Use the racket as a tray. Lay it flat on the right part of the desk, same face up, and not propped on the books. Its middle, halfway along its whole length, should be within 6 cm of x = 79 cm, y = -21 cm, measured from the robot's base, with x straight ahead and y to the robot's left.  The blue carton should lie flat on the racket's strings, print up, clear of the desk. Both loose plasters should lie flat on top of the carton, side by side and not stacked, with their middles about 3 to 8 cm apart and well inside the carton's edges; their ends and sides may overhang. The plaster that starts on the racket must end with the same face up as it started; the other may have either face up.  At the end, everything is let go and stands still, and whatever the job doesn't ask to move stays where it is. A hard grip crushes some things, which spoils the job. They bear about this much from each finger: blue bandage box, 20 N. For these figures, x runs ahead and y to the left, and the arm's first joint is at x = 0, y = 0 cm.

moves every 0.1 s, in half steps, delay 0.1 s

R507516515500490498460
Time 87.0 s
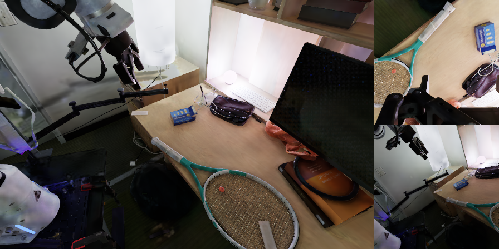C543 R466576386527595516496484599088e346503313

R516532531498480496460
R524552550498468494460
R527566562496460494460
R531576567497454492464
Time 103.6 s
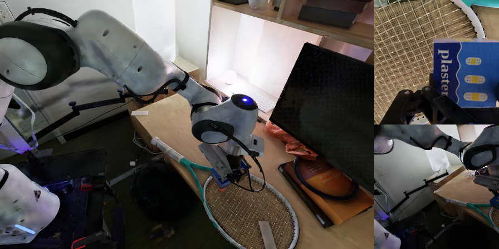C543 R541658348502600500451501587072e436535342

R554496420500486504500
R550512428500486504500
R545524439500486504500
R537532455498488506500
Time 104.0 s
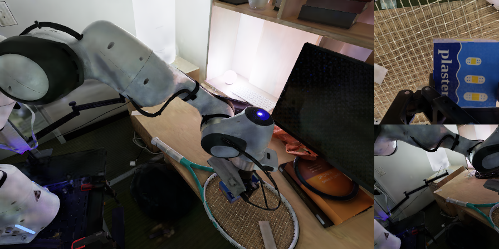C543 R547660336502600500448501586072e440538337

R531532466498488506500
R526522478498488504500
R521518490500490504500
R516512495500490504500
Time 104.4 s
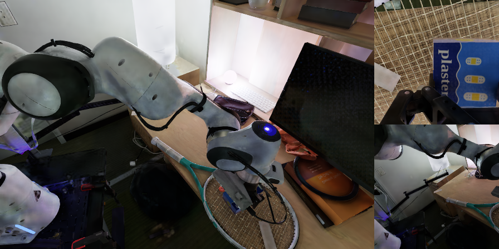C543 R549666331501600500447501585072e443543335

R514510499500492502500
R512510499500492502500
R512510499500492502500
R514508497500492502500
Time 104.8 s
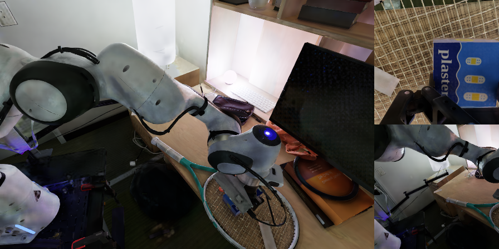C543 R549669331500600500446500584072e445546335

R516506497500492500500
R516506497500492500500
R516500499500492500500
R516496499500494500500
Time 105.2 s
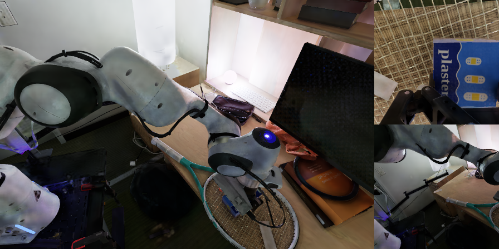C543 R549671331499600500446500584072e445547335

R516494499500494500500
R516492499500494500500
R514492497500494500500
R514492499500494500500
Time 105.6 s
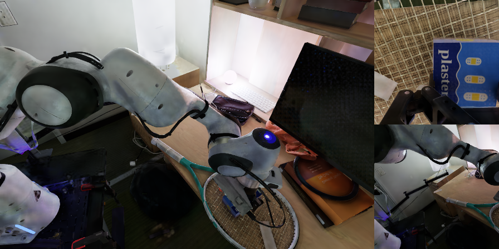C543 R550671331500600500446500584072e445547335

R510494499500494500500
R506496498
hold
hold
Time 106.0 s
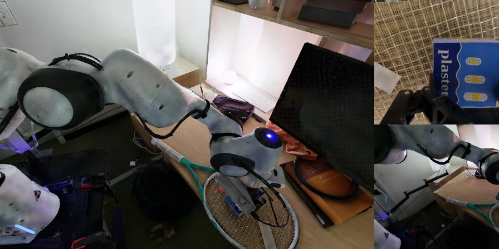C543 R552670331501600500444501583072e446548335

hold
hold
hold
hold
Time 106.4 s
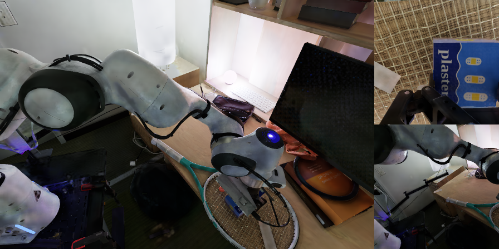C543 R551670331500600500444500583072e446548334

R498500500500500500516
R498498500500500500516
R498498500500500500514
hold
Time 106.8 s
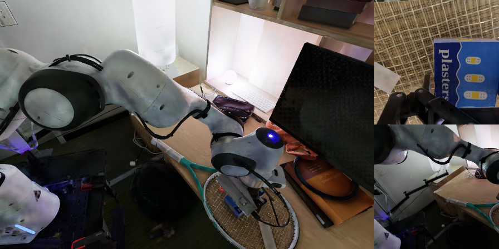C543 R551670331500600500444500583088e446548334

R498474500
R498450500
R485412511500496498500
R472380522502494496500
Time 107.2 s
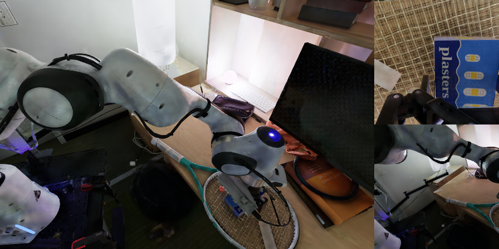C543 R552667331500600500443500582088e444545334

R447392540504488494460
R422418556507486492460
R407448563507484492460
R401474569507484490465
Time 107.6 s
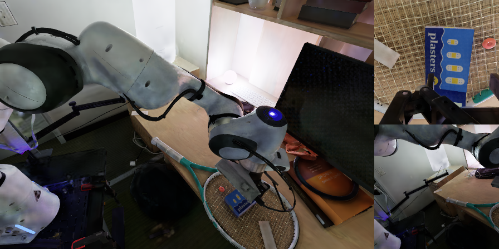C543 R548653338503600503439499579066e439535335

R401488569507482488474
R401492567507482486484
R403492567509482487493
R403490567511482485500
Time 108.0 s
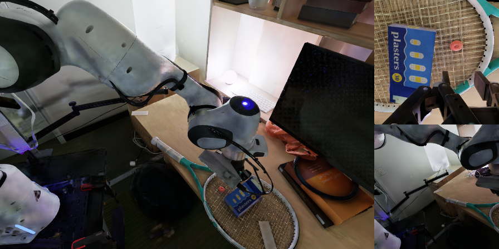C543 R537653348507599507431500573039e431527336

R407486567513482485500
R407486567513482485500
R409484567513482485500
R411484566513482485500
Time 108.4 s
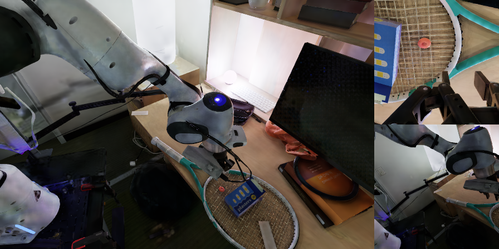C543 R526653359512598514424500565039e425520336

R411484564515482485500
R411484562515482487500
R413486558515482487500
R418484554515482487500
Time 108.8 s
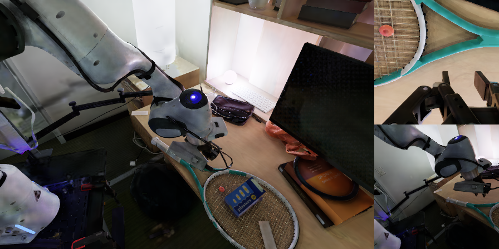C543 R515653371514596522417499556039e420516335

R418486554515482485500
R420486552515482485500
R420486550513482487500
R422486548513482487500
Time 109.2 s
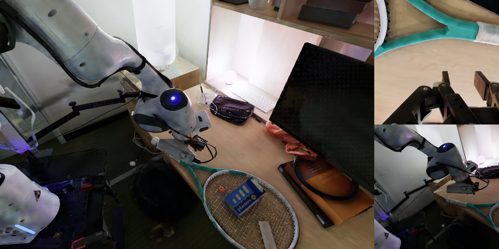C543 R504653383516593533412499547039e417513333

R424486546513482487500
R424488546513482487500
R426488547513482489500
R426490545511482489500
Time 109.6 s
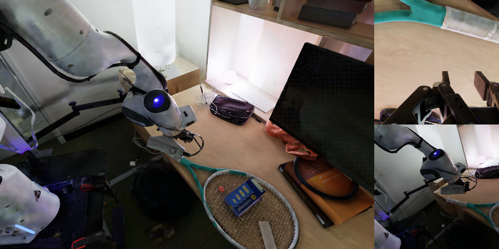C543 R493652393516589543407499537039e415512332

R428490545511482489500
R428492547513482491500
R430494547513482491500
R430498547513482493500
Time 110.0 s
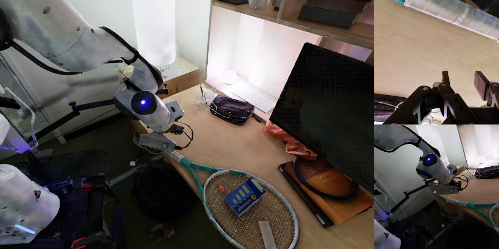C543 R482650404514584552404500526039e415511331

R430500549513482493500
R430502553512482495500
R428504555514482497500
R428502557514482497500
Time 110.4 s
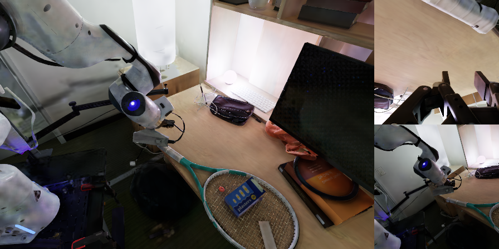C543 R471650413511580559401501516039e414511331

R430502557514482497500
R427504559514482499500
R427504563514482499500
R425504563514482499500
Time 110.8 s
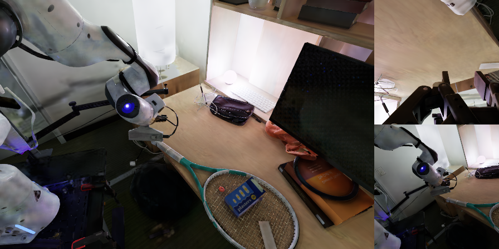C543 R461650423505574567400501506039e415512333

R427508567514482499500
R429510569514482499500
R433512569514484501500e505514538
R440522574514486501500e513522545
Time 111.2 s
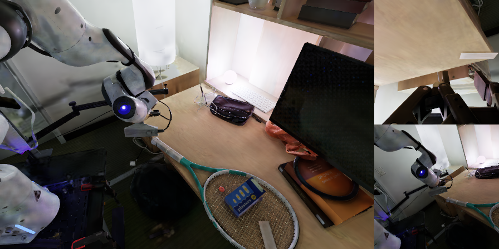C543 R450650433498569573400502495039e416514336

R446530574512486501500
R452536575512486501500
R460546575512486501500
R468556576512488503500e529552568
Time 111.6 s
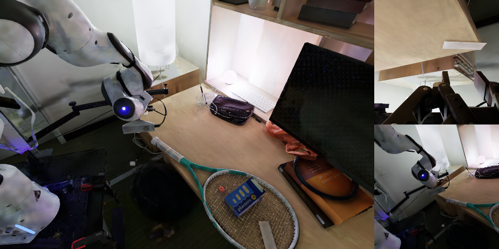C543 R440652445490563577401502486039e418517343

R475562570510490503500e516552577
R484552553506494500500
R486546547
R491538539
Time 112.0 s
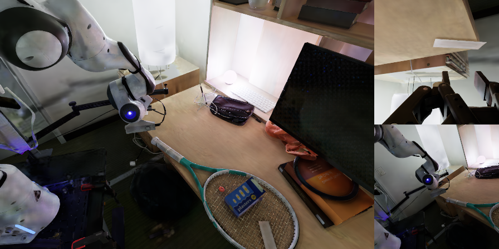C543 R436659454485559579402501481039e420523351

R493532536500500498500
R492530531
R496524522
R499524516
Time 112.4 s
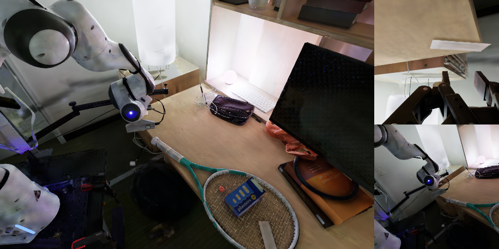C543 R434662459484559579402501479039e419526357

R499524512e475510538
R499522512e471508540
R495522514
R493520516
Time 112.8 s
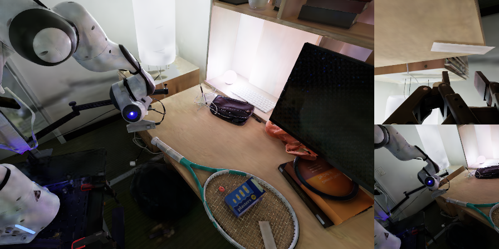C543 R434665461484558580402502479039e417527361

R495518512
R500516506e476504526
R504514500e478502522
R502512498
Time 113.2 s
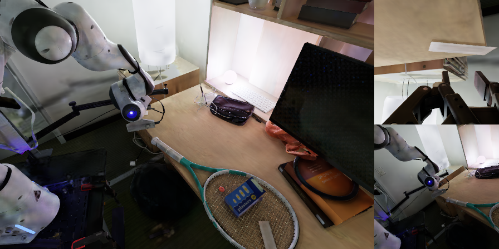C543 R434666463484558580402503478039e416528363

R500508498496504504500
R500506498498506504500
R500504496498504504500
R500504498
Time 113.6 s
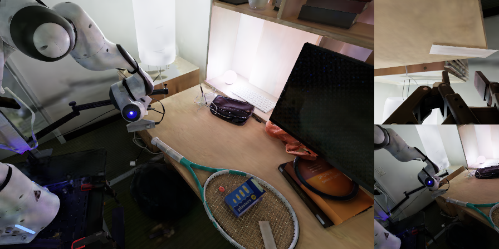C543 R434667463485559580402503480039e414528365

hold
hold
hold
hold
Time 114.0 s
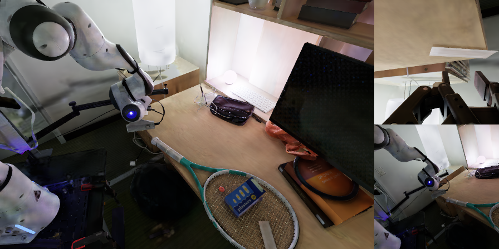C543 R434667463485559579402501480039e414529366

R497510514
R496520530
R495528546
R492536554e480538553
R494536550e472536554
